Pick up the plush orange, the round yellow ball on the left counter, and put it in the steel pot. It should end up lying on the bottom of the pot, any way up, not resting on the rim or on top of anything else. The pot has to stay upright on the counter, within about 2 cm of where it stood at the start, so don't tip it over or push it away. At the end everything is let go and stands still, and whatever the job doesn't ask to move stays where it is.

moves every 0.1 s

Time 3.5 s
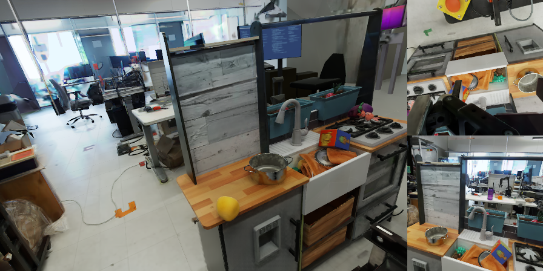C522 R625495332494597524403500477089e635405200

R490506502
R480512503
R468518506500499500500
R458523509
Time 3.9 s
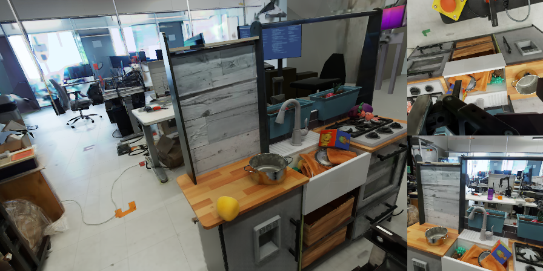C522 R621498333494597524403500476089e635404202

R460522509
R459523510499500500500
R459524510
R456525511500499500500
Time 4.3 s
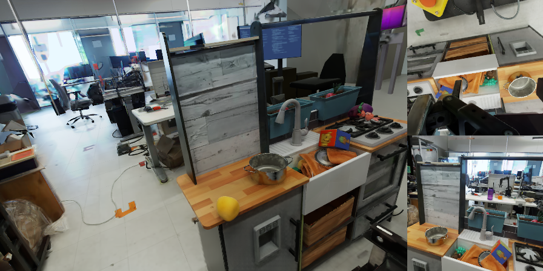C522 R609504334494597523403500475089e634401209

R466519510
R466520509
R464520510
R459522511500500501500
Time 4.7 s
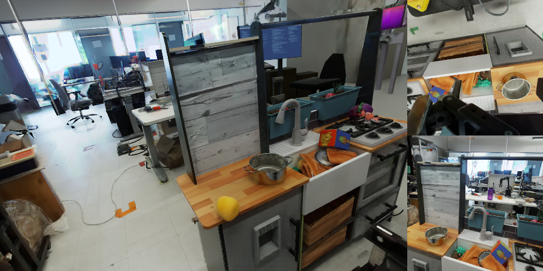C522 R600511336495597523404501473089e631398218

R466518509
R464519511
R462519513499500501500
R457521514
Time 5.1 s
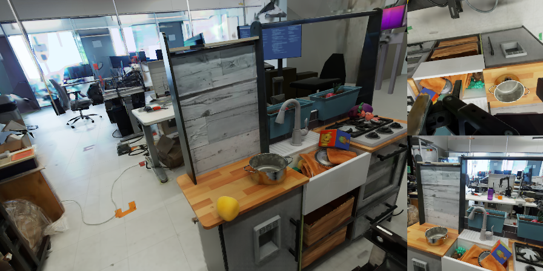C522 R590517337494597522404501472089e628396226

R464517513
R463519513
R461521514499500501500
R456523514
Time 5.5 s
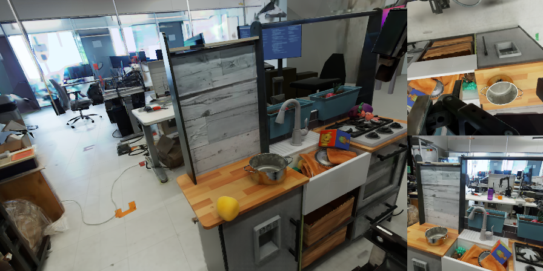C522 R581523339494598521404501472089e623395236

R464518513
R463520513
R462522514500499500500
R457524515
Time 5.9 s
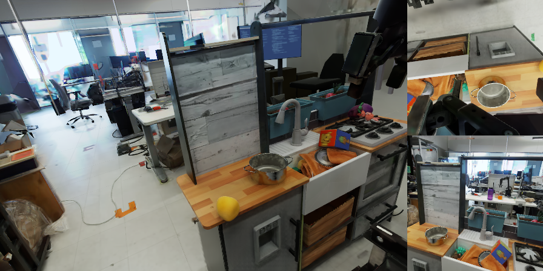C522 R573528340494598520404500471089e618395245

R465519513
R463521513
R462522514500499500500
R457525515
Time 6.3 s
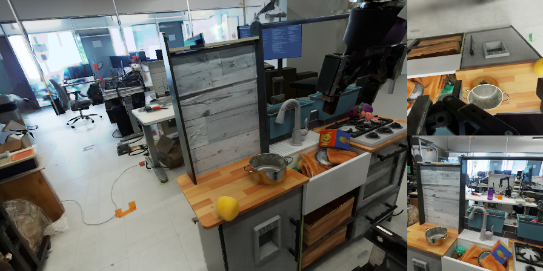C522 R562535343494598520405501470089e613397256

R464520513
R462522513
R461524514500499501500
R457526514
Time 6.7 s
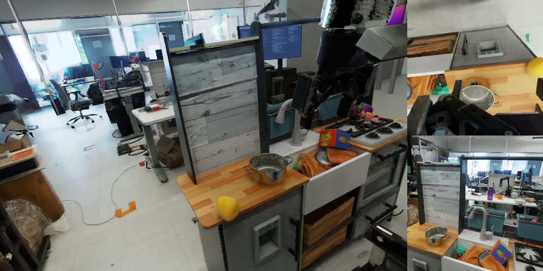C522 R553541344494598519405501469089e608401265

R465521513
R463523513
R463524515500499500500
R459527516
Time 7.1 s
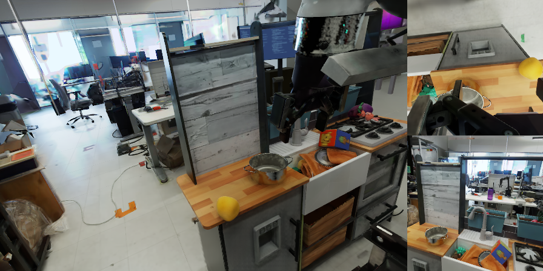C522 R543548346494598518405500468089e602405273

R467522515
R466524515
R465526516
R461528517501499500500
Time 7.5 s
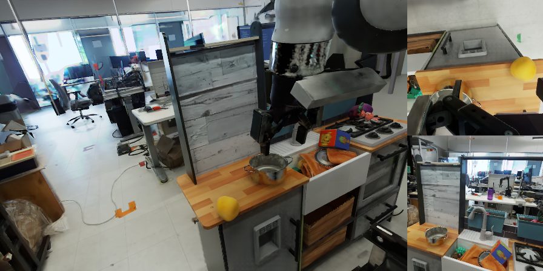C522 R534555348494598517405500467089e596411279

R469523515
R468525515
R467527516
R463530517501499499500
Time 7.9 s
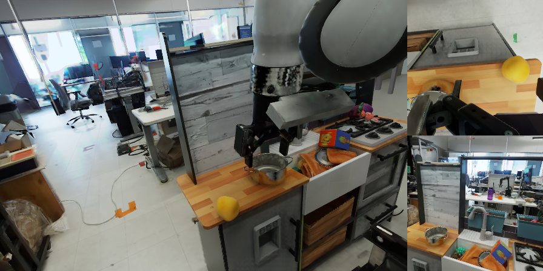C522 R525562350493598516406499466089e590418284

R469524515
R469527515
R469530516
R467533517501499498500
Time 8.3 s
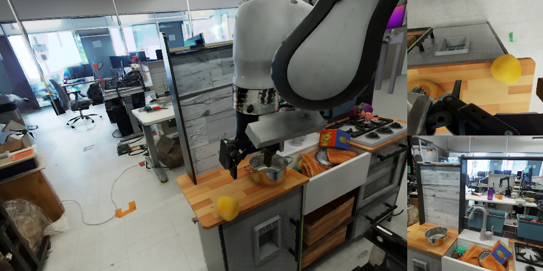C522 R516570352492598516406498465089e584426289

R473527514
R476527514
R480525514
R483522514
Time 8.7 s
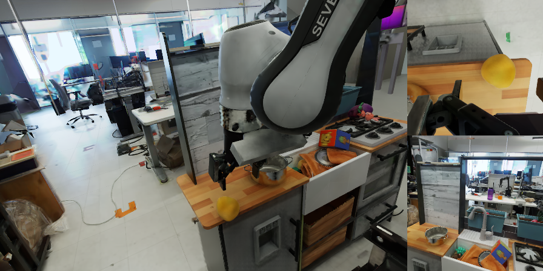C522 R510578353492598515407498464089e578434292

R485520513
R487516511
R490513510
R493511509
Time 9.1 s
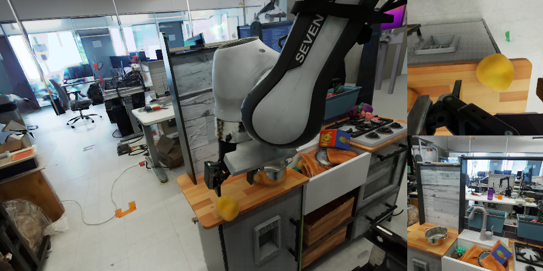C522 R507583355492598516407498464089e576439294

R494510509
R495509508501500498500
R496509508
R496509508
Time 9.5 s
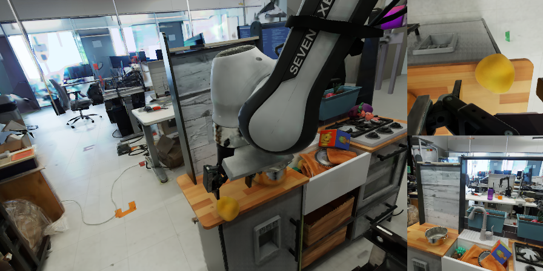C522 R506586356492598515407498464089e575442294

R496507507
R497504506
R498502506
R498500505
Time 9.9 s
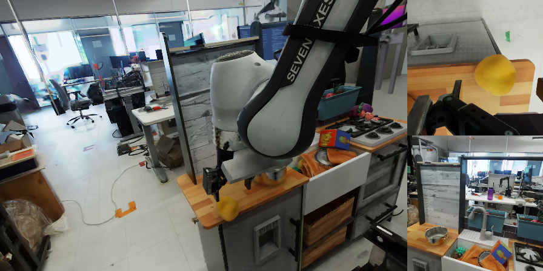C522 R505587356492599515407498464089e574443295

R498499505
R498499505
R499499504
R499500503
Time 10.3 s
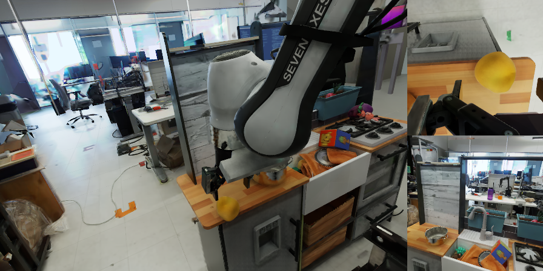C522 R505587357493598516407500464089e574444295

hold
hold
hold
hold
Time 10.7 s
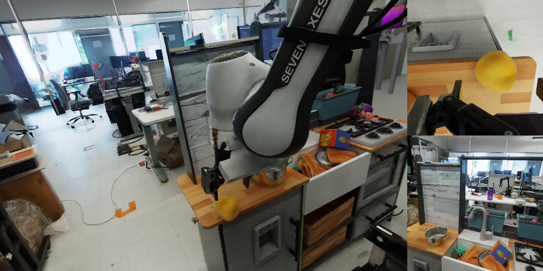C522 R505587357494598516407500464089e573444295

hold
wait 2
R497508502
R494516505
R492525507
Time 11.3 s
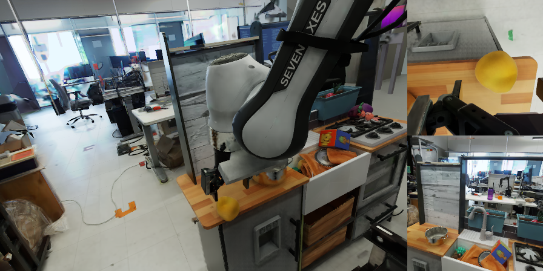C522 R504589358494598516407500464089e573446295

R491530508
R491530508
R492525507
R493520507
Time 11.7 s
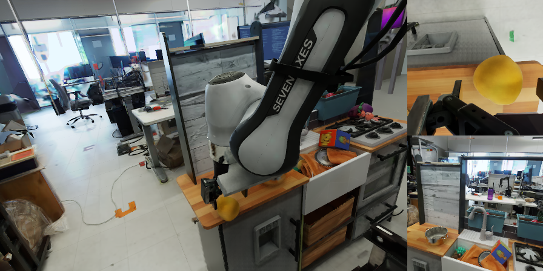C522 R503597359494599516407501464089e571453297

R494516506
R495513506
R495511505
R496510504
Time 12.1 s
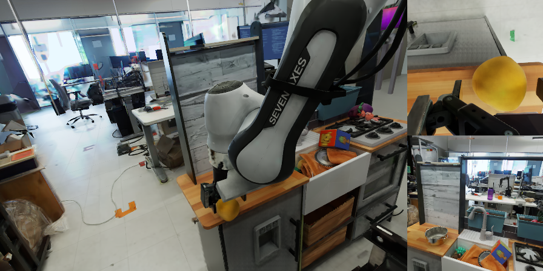C522 R502600360494599516407501464089e570457298

R496510504
R497511503
R497508503
R498505502500499500460
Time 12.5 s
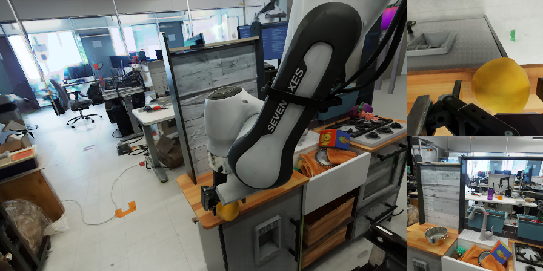C522 R502603361494598516407501464088e570460298

R498503502500499501460
R498501501500499500460
R499500501500499500460
R499500501500499500460
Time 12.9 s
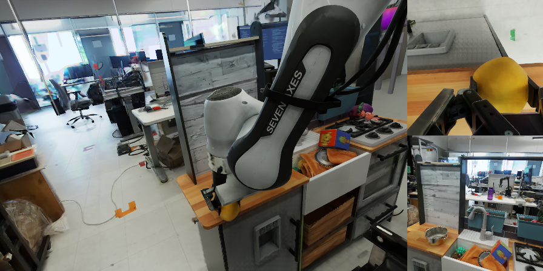C522 R501603361494598517407501464056e569460298

R499501500499499500460
R500501500499499500460
R500501500499499500460
hold
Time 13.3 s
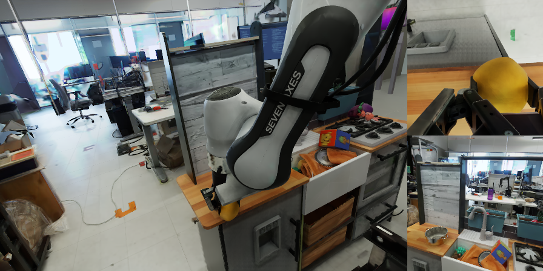C522 R501603362494598517407501464056e569460298

hold
hold
hold
hold
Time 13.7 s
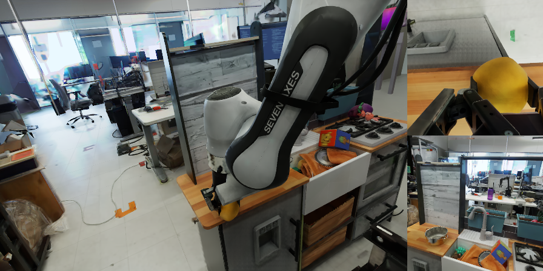C522 R501603362494599516407501463056e569460298

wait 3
R501490500
R502480501
R508465507
R515452512
R528445521
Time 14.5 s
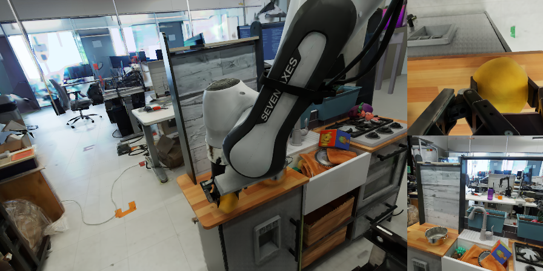C522 R502597366494598517407501463056e571457299

R540444526
R546453526
R547463523
R542472518
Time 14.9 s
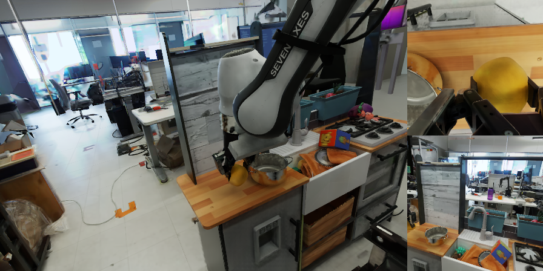C522 R513586377494598517407501464056e579449302

R538479516
R536483517
R534484517
R535486519
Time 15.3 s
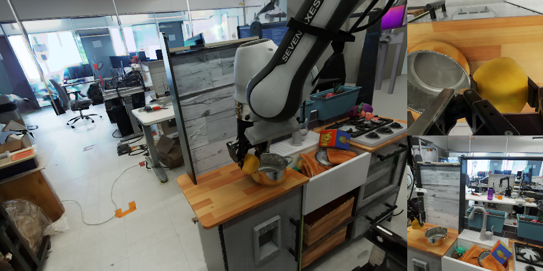C522 R524583385494598517407501464056e586447305

R536487522
R534489523
R530491522
R524493519
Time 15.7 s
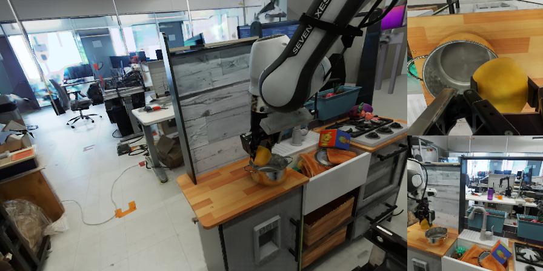C522 R535582393495599516407501464056e591447307

R517495515
R512497512
R507498510
R505500508
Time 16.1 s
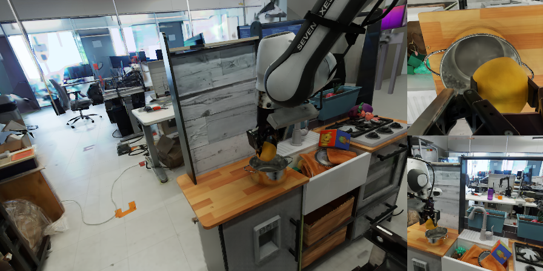C522 R540581397495599516407501464056e594447309

R504502507
R504503507
R504504507
R504504508
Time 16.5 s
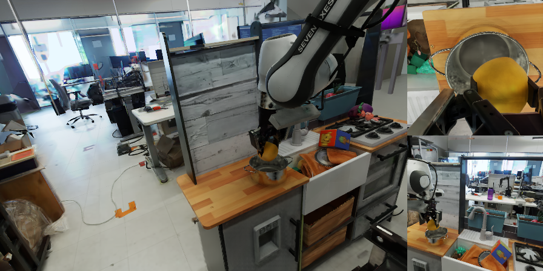C522 R541583398495599516407501463056e595449310

R503502507
R501501505
R499499503
R498498502
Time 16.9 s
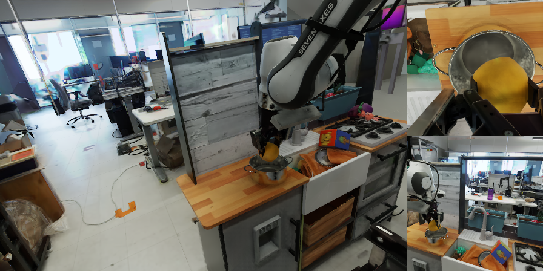C522 R542584399495599516407501463056e595450310

R498498502
R498497501
R499498501
hold
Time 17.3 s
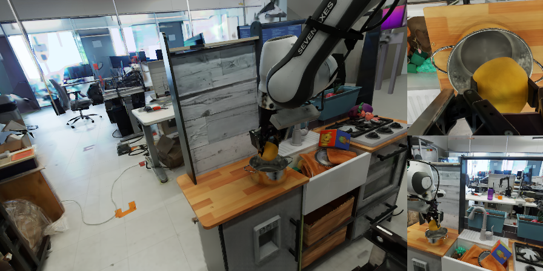C522 R542583400494599516407500463056e595450310

hold
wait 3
R500509502
R500518505
R500529508
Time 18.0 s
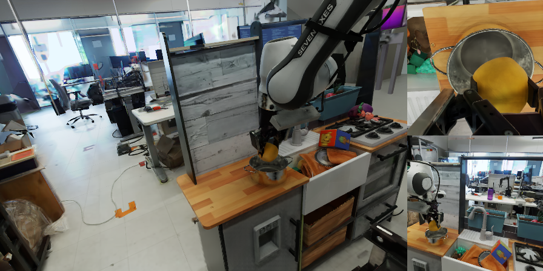C522 R542585400494599515407500463056e596452311

R499534510
R499534511
R498526511
R498521511
